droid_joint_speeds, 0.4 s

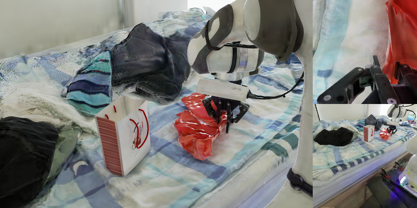R joints -26 10 -5 -121 3 131 27, 493 -288 49, 0 1 -100, 88 48 0, 22. Camera -178 460 652, 71 -53 -47, -60 -80 0

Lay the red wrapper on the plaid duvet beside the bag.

[0.00, -0.01, 0.00, -0.02, 0.00, 0.03, 0.00, 0.43]
